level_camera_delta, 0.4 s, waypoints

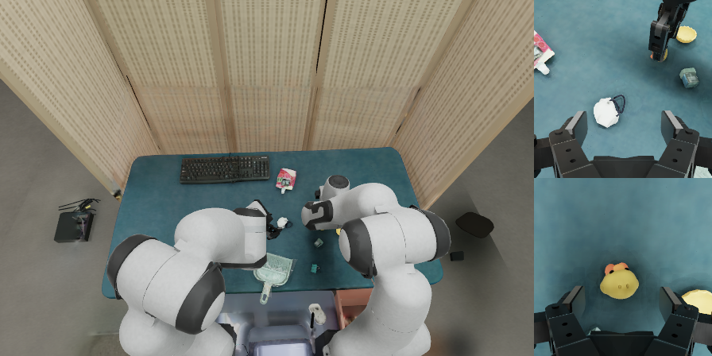R 256 1151 547, 2 100 -2, 100 -2 7, 64. L 35 1041 503, 59 71 39, 55 0 -84, 65. Camera 1193, 1 82 57, 100 -1 0

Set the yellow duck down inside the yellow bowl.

R499512504502498502501 L500500500500500500499
